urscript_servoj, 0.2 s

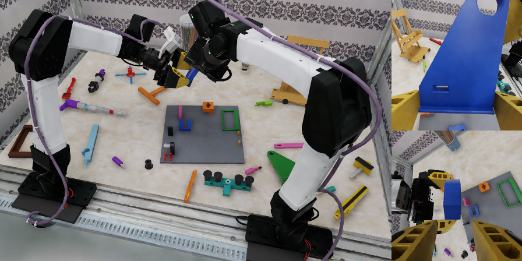R joints 48 84 80 -41 13 57, 296 -23 256, 61 36 -70, -6 -86 -50, 42. L joints -16 103 68 -7 67 33, 345 23 193, -2 -96 -28, -99 -1 13, 85. Camera -433 -181 755, 69 17 -70, 23 -97 -1
servoj([0.8427, 1.4644, 1.3915, -0.7217, 0.2220, 0.9905]) # right
rq_move(140) # right
servoj([-0.2875, 1.7913, 1.1859, -0.1302, 1.1670, 0.5743]) # left
rq_move(23) # left

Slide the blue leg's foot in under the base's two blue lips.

servoj([0.8313, 1.4875, 1.3737, -0.6588, 0.2300, 0.9684]) # right
rq_move(141) # right
rq_move(136) # left
